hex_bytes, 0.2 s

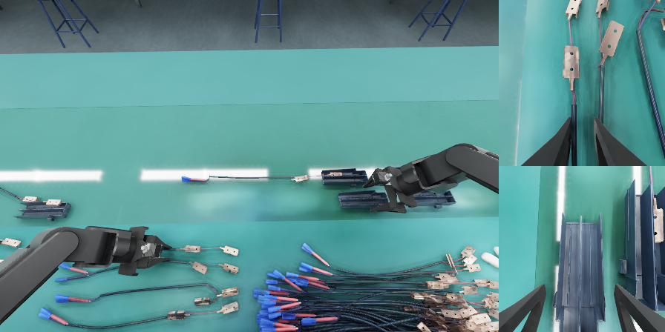R 341 589 236, -49 87 -1, -3 0 100, 70. L -214 595 90, 60 80 5, -5 11 -99, 23. Base. Camera 617, 0 87 50, 100 0 0

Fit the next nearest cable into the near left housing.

8007FF80B8008008004D68047EB7FC80A7FF805C3B800800800
